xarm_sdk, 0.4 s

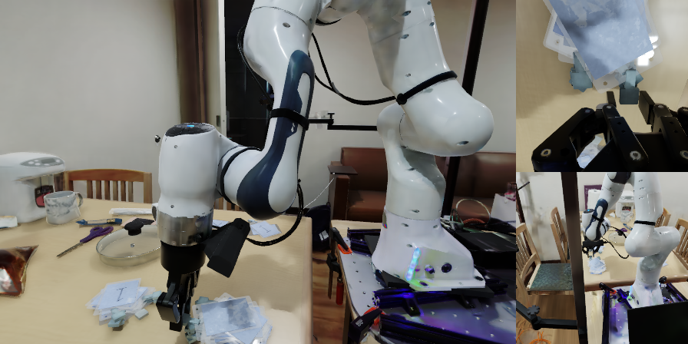R 459 232 50, 12 -2 -99, -3 100 -2, 33. Camera 257 609 417, 16 -96 -23, -99 -16 1
arm.set_servo_cartesian([458.6, 231.8, 50.1, -178.8, 6.9, -178.3])
arm.set_gripper_position(321)

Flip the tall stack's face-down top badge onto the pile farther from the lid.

arm.set_servo_cartesian([461.5, 232.4, 50.1, -179.3, 7.8, -178.1])
arm.set_gripper_position(320)
